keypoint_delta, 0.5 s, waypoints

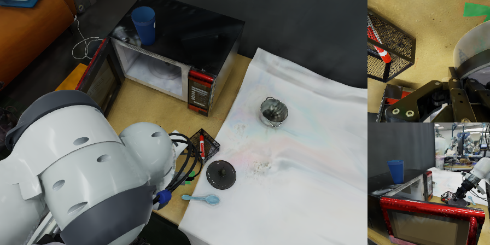R -58 866 355, 5 84 54, -100 1 7, 7. Camera 966, 0 89 46, 100 0 0

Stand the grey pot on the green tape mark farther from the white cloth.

R518523455483499505496498502
